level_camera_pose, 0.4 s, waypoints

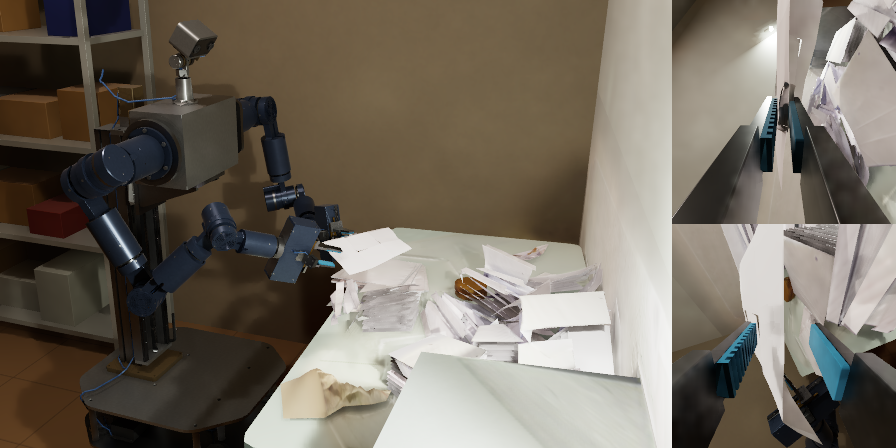R -7 710 1701, 82 34 46, -41 91 5, 38. L 38 719 1883, 47 -27 -84, 12 96 -23, 9. Base. Camera 915, 0 34 94, 100 0 0
R498678675582534546459591505038 L510680721547473416512596477009 B500500500

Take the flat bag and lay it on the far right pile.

R500677676582534546459591505000 L510680721547474416512596477000
